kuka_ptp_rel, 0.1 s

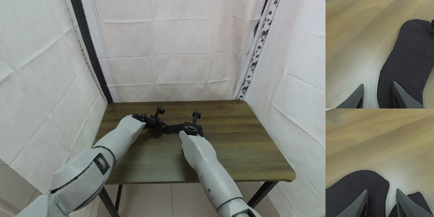R joints -29 3 18 59 -33 -21 -43, 814 -114 29, 77 -28 -57, -39 -92 -8, 36. L joints 55 15 -62 -30 37 9 41, 841 58 21, 44 -69 -58, -81 -58 8, 36. Torso joints -328. Base. Camera 155 58 720, 77 1 -64, 1 -100 -1

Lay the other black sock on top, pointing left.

R: PTP_REL {A1 0.01, A2 0.00, A3 0.00, A4 -0.15, A5 0.00, A6 0.11, A7 0.00}
R: GRIP(46.4)
L: GRIP(46.5)
